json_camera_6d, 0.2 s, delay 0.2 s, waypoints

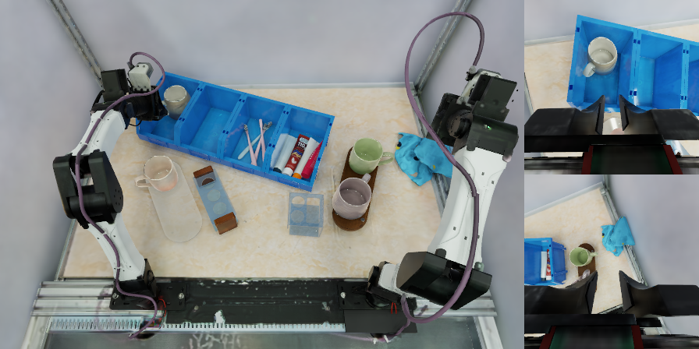R 425 -96 785, 29 -27 92, 92 33 -20, 45. L -318 -200 1053, 29 -35 89, 96 11 -27, 28. Camera 964, -3 -49 -87
{"right": {"position": [0.425, -0.096, 0.785], "rotation": [0.246, -0.907, -0.341, 0.924, 0.326, -0.198], "gripper": 0.045}, "left": {"position": [-0.318, -0.200, 1.053], "rotation": [0.007, -0.928, -0.372, 0.957, 0.114, -0.268], "gripper": 0.028}}

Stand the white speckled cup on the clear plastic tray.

{"right": {"position": [0.424, -0.096, 0.785], "rotation": [0.254, -0.907, -0.337, 0.922, 0.332, -0.198], "gripper": 0.045}, "left": {"position": [-0.306, -0.235, 1.065], "rotation": [0.055, -0.899, -0.435, 0.925, 0.211, -0.318], "gripper": 0.028}}
